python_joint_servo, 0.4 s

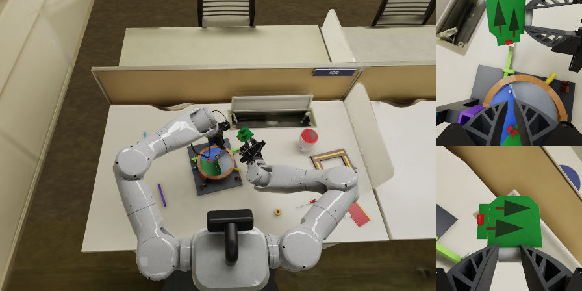R joints 0 -41 -34 -115 71 21 -59, 536 -146 145, 93 6 -36, 31 -66 68, 24. L joints -20 -67 26 -80 -87 52 -24, 512 -4 190, 17 -31 -93, -91 -41 -3, 17. Camera -106 45 1272, 48 -3 -87, -4 -100 1
right.servo_j([0.002, -0.722, -0.600, -2.015, 1.245, 0.374, -1.028])
right.gripper.move(0.024)
left.servo_j([-0.357, -1.177, 0.446, -1.390, -1.518, 0.913, -0.420])
left.gripper.move(0.017)

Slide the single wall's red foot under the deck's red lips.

right.servo_j([0.006, -0.884, -0.797, -2.041, 0.768, 0.464, -1.173])
right.gripper.move(0.000)
left.servo_j([-0.477, -1.324, 0.683, -1.013, -1.092, 0.461, -1.328])
left.gripper.move(0.021)
